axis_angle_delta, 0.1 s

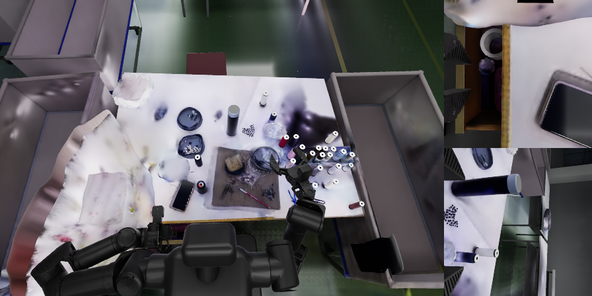R 478 -336 487, 93 27 -26, 28 -96 0, 108. L 135 214 256, 0 0 -100, 1 -100 0, 34. Camera 64 -36 1487, 39 -2 -92, -4 -100 1

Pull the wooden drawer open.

left position: 0.0 -0.1 -1.0; rotation: -0.38 -0.83 -0.41 0.2; gripper: 3.3
